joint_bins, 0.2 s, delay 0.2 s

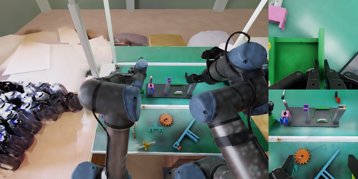R joints -72 -53 -111 -77 81 14, 372 -299 435, 50 -1 -87, 1 -100 2, 88. L joints -102 -120 -95 -41 98 -57, 662 -3 82, 27 8 -96, 69 -71 13, 10. Camera -85 -1 914, 65 2 -76, 3 -100 -1

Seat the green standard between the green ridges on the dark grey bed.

128 128 128 128 128 128 255 128 128 128 128 128 128 0
